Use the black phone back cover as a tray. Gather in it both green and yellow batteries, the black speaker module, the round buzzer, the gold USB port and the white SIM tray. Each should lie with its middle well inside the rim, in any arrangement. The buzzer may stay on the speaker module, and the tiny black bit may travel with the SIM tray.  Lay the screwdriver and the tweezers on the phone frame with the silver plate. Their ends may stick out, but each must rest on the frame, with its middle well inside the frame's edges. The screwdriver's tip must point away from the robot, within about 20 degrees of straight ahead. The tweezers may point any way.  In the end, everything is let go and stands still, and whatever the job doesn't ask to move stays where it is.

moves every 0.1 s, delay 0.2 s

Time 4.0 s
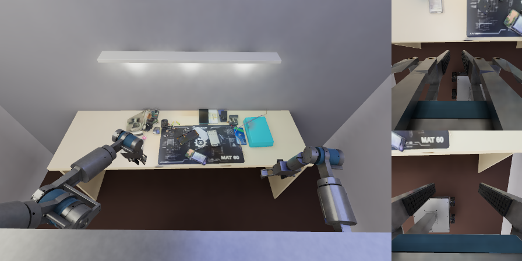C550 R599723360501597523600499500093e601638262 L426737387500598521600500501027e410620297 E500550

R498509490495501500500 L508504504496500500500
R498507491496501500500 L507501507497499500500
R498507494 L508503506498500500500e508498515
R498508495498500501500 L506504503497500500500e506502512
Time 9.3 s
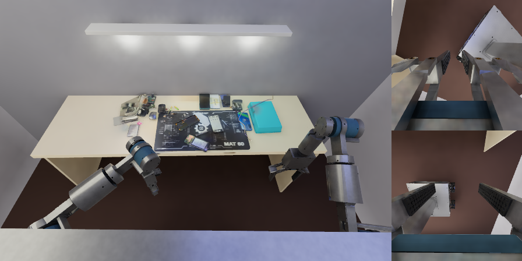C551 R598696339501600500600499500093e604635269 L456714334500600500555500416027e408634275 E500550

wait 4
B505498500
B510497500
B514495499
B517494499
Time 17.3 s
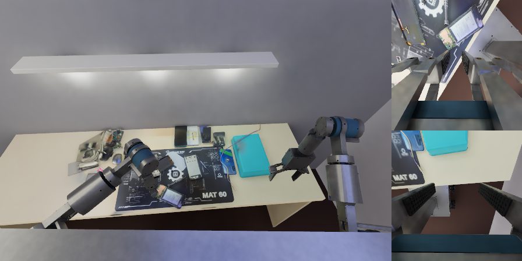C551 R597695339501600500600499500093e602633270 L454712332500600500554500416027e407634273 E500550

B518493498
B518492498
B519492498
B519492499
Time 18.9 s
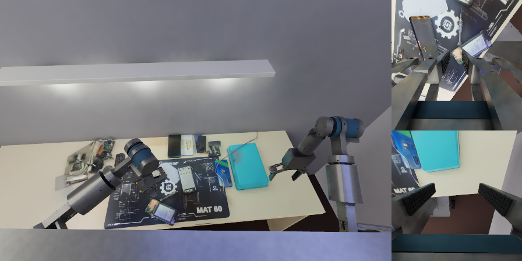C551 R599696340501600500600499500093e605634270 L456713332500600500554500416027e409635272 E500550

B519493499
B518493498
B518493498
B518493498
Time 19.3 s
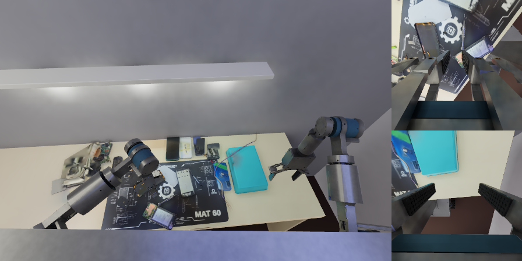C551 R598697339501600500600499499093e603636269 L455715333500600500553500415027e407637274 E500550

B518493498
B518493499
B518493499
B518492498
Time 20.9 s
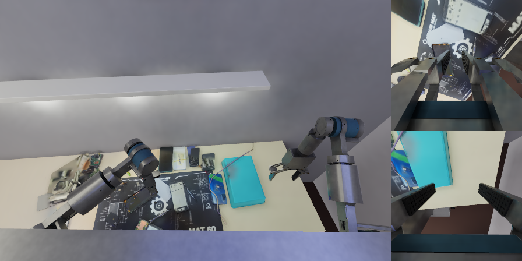C551 R596695339501600500600499501093e602633270 L453712331500600500554500416027e406634271 E500550

B519492498
B519493499
B519493499
B519493498
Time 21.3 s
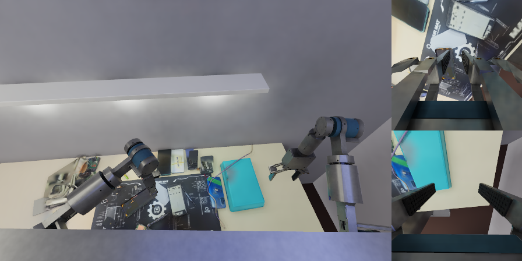C551 R597695337501600500600499500093e602633268 L454712331500600500553500415027e406634272 E500550

B518493498
B518493498
B513494499
B509496499
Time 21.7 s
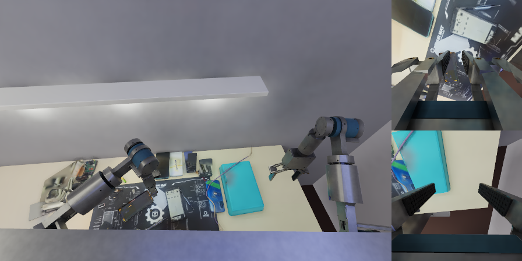C551 R600696334501600500600499498093e604635264 L457714330500600500552500415027e408636271 E500550

B505498499
hold
hold
hold
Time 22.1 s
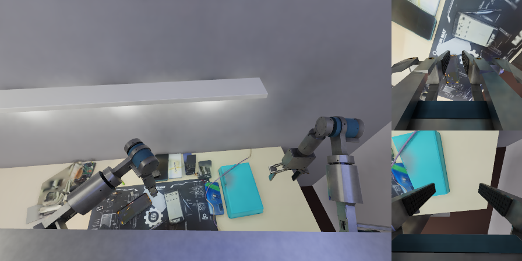C551 R596696338501600500600499500093e601634269 L453713332500600500553500415027e405635272 E500550

hold
L499507491e497504492
L499523470e492512473
L500537446e488518454
L502540430e486518442
L505532433e488513447
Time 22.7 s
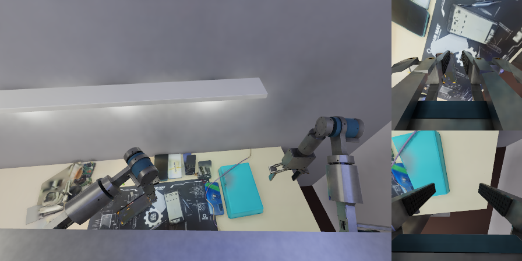C551 R596696338501600500600499500093e601634269 L453719323500600500553500416027e403638265 E500550

L505520452e492507463
L502508479e497503484
L500502496
hold
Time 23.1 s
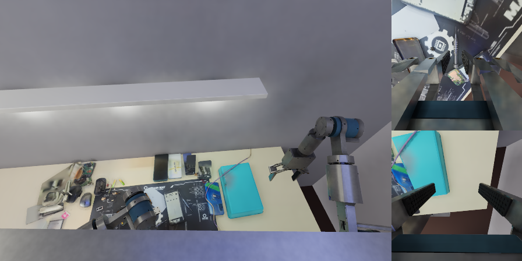C551 R596696338501600500600499500093e601634269 L455730300499600499553500415027e399643247 E500550

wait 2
L500502501
L501504501
L501505500
L501504501
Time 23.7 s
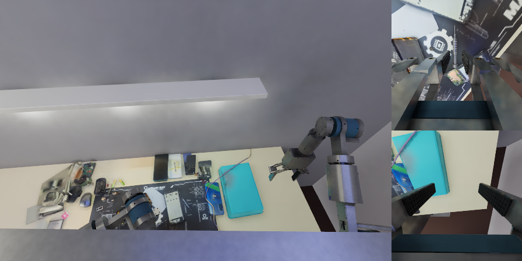C551 R596696338501600500600499500093e601634269 L455730299500600500553500415027e399643246 E500550

L500504501
L500503500e505502494
L500503500e506502493
L501504500
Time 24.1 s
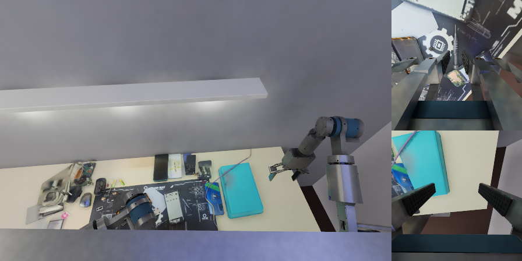C551 R596696338501600500600499500093e601634269 L454732300499600500553500415027e399643246 E500550

L501505501
L501505501
L500504500
L500503500
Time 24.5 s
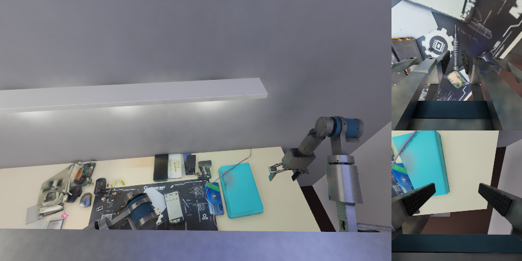C551 R596696338501600500600499500093e601634269 L454734300499600499553500415027e401643245 E500550

L500503500
L500504500500499499500
L500505500
L500505500
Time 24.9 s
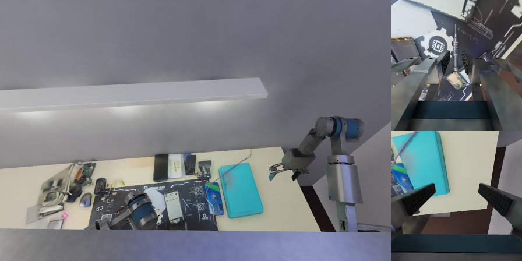C551 R596696338501600500600499500093e601634269 L455735300500600500553500415027e401643245 E500550

L501504500
L501504500
L500505500
L500505500
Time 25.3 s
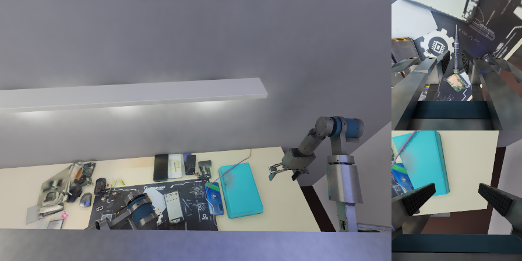C551 R596696338501600500600499500093e601634269 L455737301500600500554500416027e401643245 E500550

L500504500
L500504500
L500503500
L500503500
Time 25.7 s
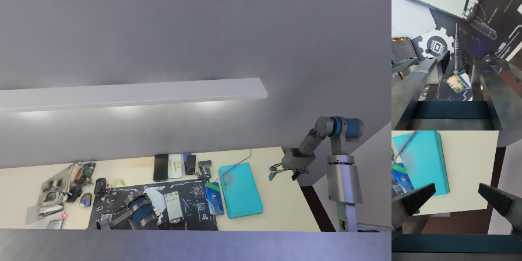C551 R596696338501600500600499500093e601634269 L455738301500600500554500416027e401643245 E500550

L500503500
L500502500
L500502500
L500502500
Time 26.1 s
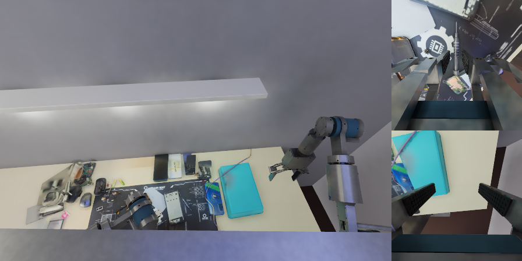C551 R596696338501600500600499500093e601634269 L455739301500600500554500416027e401643245 E500550

L500502500
L500502500
L500502500
L500502500
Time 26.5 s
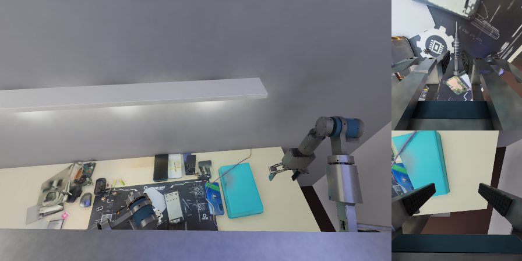C551 R596696338501600500600499500093e601634269 L454740301500600500554500416027e401643245 E500550

L500500500
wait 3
L500500500500500500495
L500500500500500500495
L500500500500500500490
L500500500500500500490
L500500500500500500490
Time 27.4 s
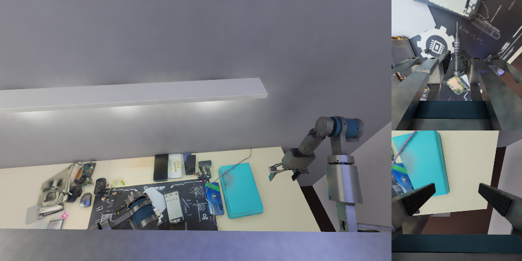C551 R596696338501600500600499500093e601634269 L454740301500600500554500416023e401643245 E500550

L500501499500500500492
L500501500500500500493
L500500500500500500494
L500500500500500500495
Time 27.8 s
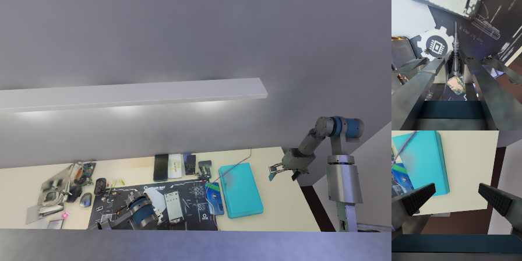C551 R596696338501600500600499500093e601634269 L454740301500600500554500416012e401643245 E500550

L500501500500500500495
L500489500500500500505
L500477500
L502482503500492500500
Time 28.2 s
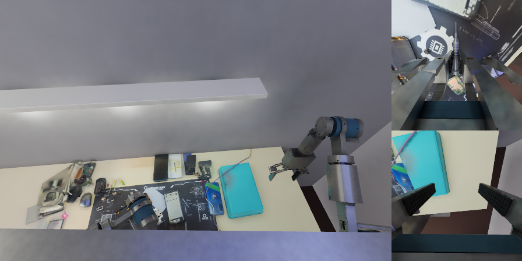C551 R596696338501600500600499500093e601634269 L455739301500600500554500416011e401643245 E500550

L504490506500483500500
L503496504500470500500
L501499501500460500500
L501501499500458500500
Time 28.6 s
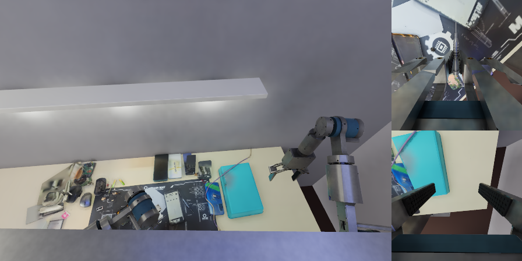C551 R596696338501600500600499500093e601634269 L456733302501600500570500428011e405643243 E500550

L501501499500458500500e516500488
L503497502500469500500e506500500
L504494506500480500500
L502497504500491500500
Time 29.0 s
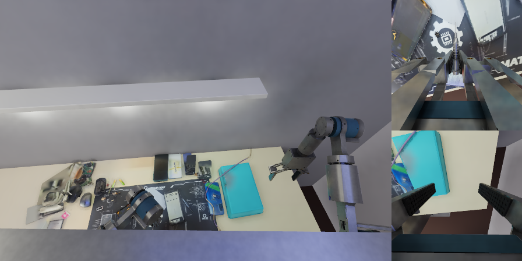C551 R596696338501600500600499500093e601634269 L456732302500600500598500482011e414643237 E500550

Le498501502
Le495501502
hold
L508500505500499499500e499500508
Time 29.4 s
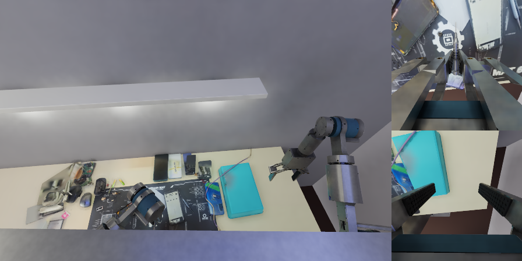C551 R596696338501600500600499500093e601634269 L457731304500600500600500495011e415643239 E500550

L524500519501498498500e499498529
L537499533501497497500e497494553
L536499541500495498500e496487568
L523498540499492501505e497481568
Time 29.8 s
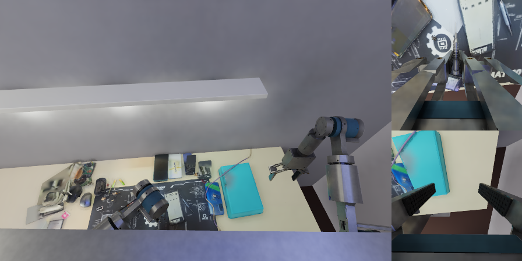C551 R596696338501600500600499500093e601634269 L463731308502600500600498498009e415641247 E500550

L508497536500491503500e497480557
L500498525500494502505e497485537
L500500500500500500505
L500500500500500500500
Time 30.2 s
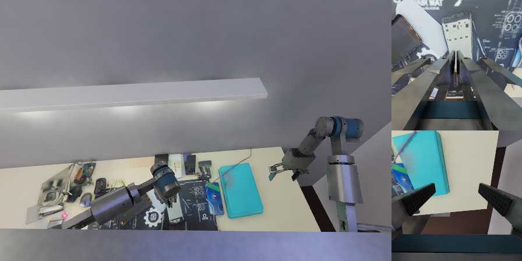C551 R596696338501600500600499500093e601634269 L472730323501600500600499509003e414635271 E500550

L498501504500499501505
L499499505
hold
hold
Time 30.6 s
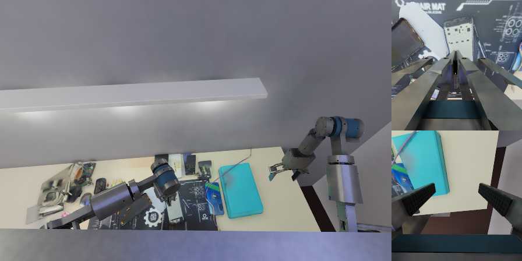C551 R596696338501600500600499500093e601634269 L471731324500600500599500510000e413634274 E500550

hold
L497502494500501500524
L495503489500502500524
L493504487500503500517
L493504488
L495503492
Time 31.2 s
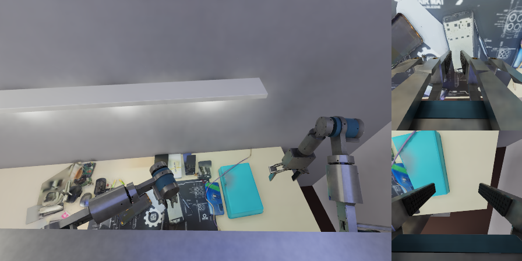C551 R596696338501600500600499500093e601634269 L471731321501600500600499508021e411635272 E500550

L496502493499502500500e500505489
L496502492e501506487
L495503491500501500500
L495503492500502500500
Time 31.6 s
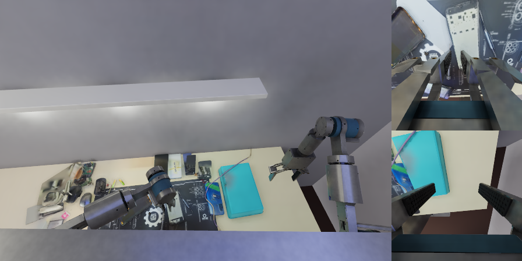C551 R596696338501600500600499500093e601634269 L469732318500600499600500505022e409637269 E500550

L496503492
L497502493500502500500
L497501495
L497502496e503504490
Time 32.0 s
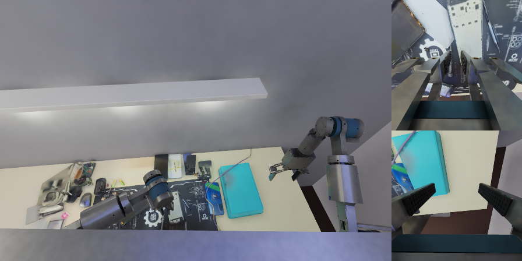C551 R596696338501600500600499500093e601634269 L467733315501600499600499503022e408638265 E500550

L498502496e504504489
L498501495500501500500
L498501496
L498501496
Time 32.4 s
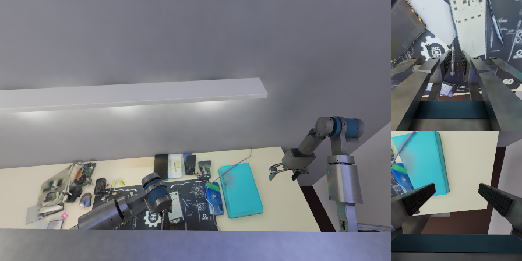C551 R596696338501600500600499500093e601634269 L466733313501600499600499501022e407639262 E500550

L498502496
L498502497500501500500
L498501497
L498501496e503503492
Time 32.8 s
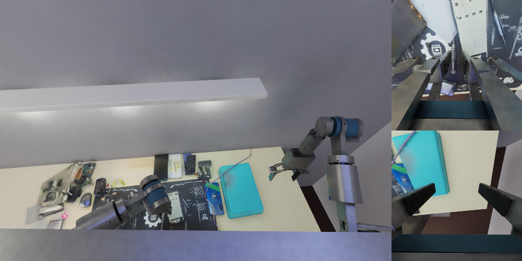C551 R596696338501600500600499500093e601634269 L465733311501600499600499501022e407640260 E500550

L498502496500501500500e503503491
L498502496
L498501496500501500500
L498501496
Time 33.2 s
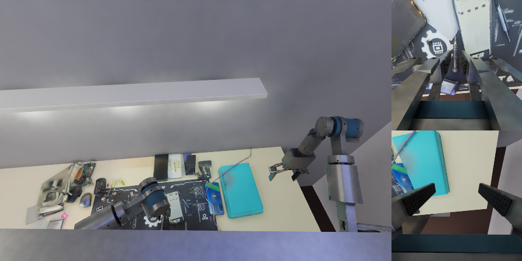C551 R596696338501600500600499500093e601634269 L464734309501600499600499499022e406641258 E500550

L499501498
hold
hold
hold
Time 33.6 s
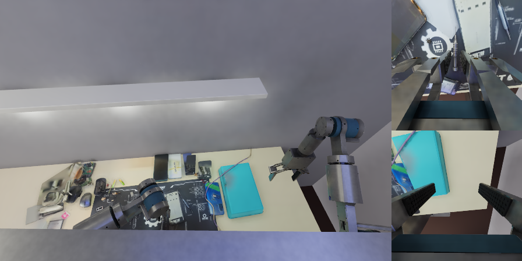C551 R596696338501600500600499500093e601634269 L464734308501600499600499499022e406641257 E500550

hold
L500502500
L499504499
L500505499500501500500
L500504500
L500504500
L500505500
L500505500e505501496
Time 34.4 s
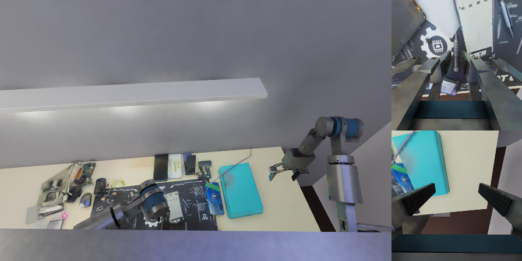C551 R596696338501600500600499500093e601634269 L463735308501600499600499498022e406641257 E500550

L500504500e505501496
L501504499
L500504500
L500505500
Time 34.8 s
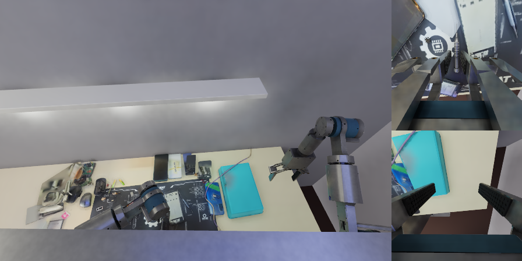C551 R596696338501600500600499500093e601634269 L463737308500600499600500497022e407641256 E500550

L500505500
L501504500
L501503500
L500503500
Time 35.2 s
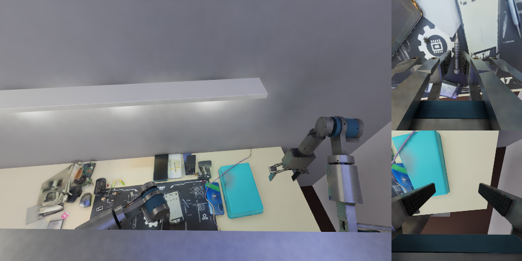C551 R596696338501600500600499500093e601634269 L463739308500600499600500498022e407641255 E500550

L500503500
L500503500
hold
hold
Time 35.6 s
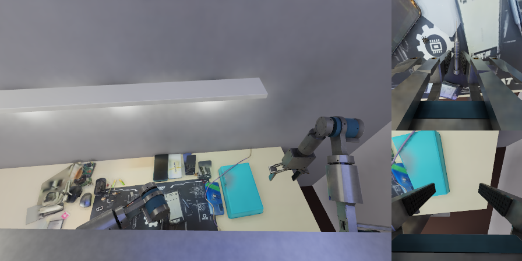C551 R596696338501600500600499500093e601634269 L463740308500600499600500497022e407641255 E500550

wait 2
L500500500500500500495
L500500500500500500495
L500501500500500500490
L500501500500500500491
